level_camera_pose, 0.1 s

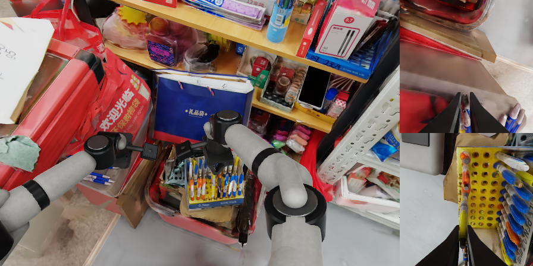R 63 882 370, 0 94 -34, -15 34 93, 8. L -208 930 418, -1 100 4, -9 4 -100, 10. Camera 970, 2 87 49, 100 -2 0
R516720343500594466485534593008 L448732354499600504491504400010

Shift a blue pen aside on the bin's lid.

R516721342501594466485534593002 L448732354500600504491504400010
